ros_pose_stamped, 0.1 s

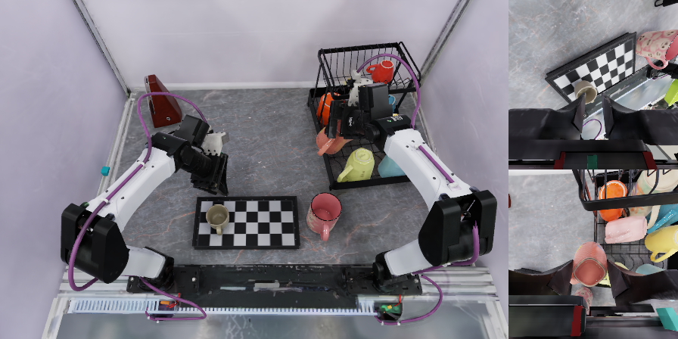R 390 -197 203, 70 22 -67, 13 -97 -19, 72. L 218 144 156, 14 -44 -89, -32 -87 38, 33. Camera -171 20 942, 50 3 -87, 1 -100 -3
right_pose: {position: {x: 0.3896, y: -0.1974, z: 0.2029}, orientation: {x: -0.915, y: -0.024, z: -0.387, w: 0.111}}
right_gripper: {position: 0.0715}
left_pose: {position: {x: 0.2178, y: 0.1442, z: 0.1556}, orientation: {x: 0.961, y: -0.141, z: 0.106, w: 0.215}}
left_gripper: {position: 0.0331}

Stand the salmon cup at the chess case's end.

right_pose: {position: {x: 0.3847, y: -0.1521, z: 0.2613}, orientation: {x: -0.867, y: 0.025, z: -0.454, w: 0.203}}
right_gripper: {position: 0.0312}
left_pose: {position: {x: 0.2277, y: 0.1301, z: 0.1792}, orientation: {x: 0.943, y: -0.100, z: 0.135, w: 0.286}}
left_gripper: {position: 0.0344}
